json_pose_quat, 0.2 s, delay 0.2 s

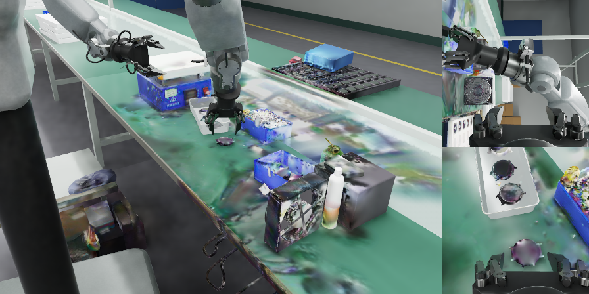R 531 72 43, 13 42 -90, 95 -30 -1, 66. L 372 113 262, 42 -91 0, 0 1 100, 67. Camera 162 -858 530, 32 82 -47, 93 -36 0
{"right": {"position": [0.531, 0.072, 0.043], "rotation": [0.134, -0.786, -0.576, -0.178], "gripper": 0.066}, "left": {"position": [0.372, 0.113, 0.262], "rotation": [0.692, 0.688, 0.154, 0.153], "gripper": 0.067}}

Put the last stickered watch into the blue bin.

{"right": {"position": [0.539, 0.080, 0.016], "rotation": [0.131, -0.776, -0.591, -0.175], "gripper": 0.064}, "left": {"rotation": [0.693, 0.688, 0.154, 0.152], "gripper": 0.068}}
